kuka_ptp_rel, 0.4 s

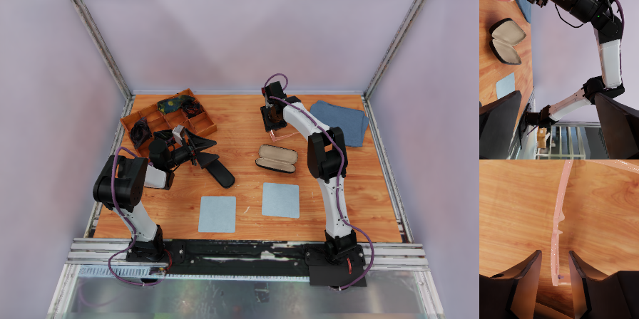R joints 22 133 114 -41 3 4, 505 -110 49, 47 13 -87, 28 -96 0, 33. L joints -6 100 28 70 53 -89, 327 113 156, 51 -86 -2, 3 0 100, 88. Camera -183 -6 952, 51 3 -86, 2 -100 -2

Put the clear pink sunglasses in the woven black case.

R: PTP_REL {A1 -0.02, A2 0.31, A3 -2.03, A4 2.38, A5 -0.02, A6 0.03}
R: GRIP(31.7)
L: GRIP(88.2)
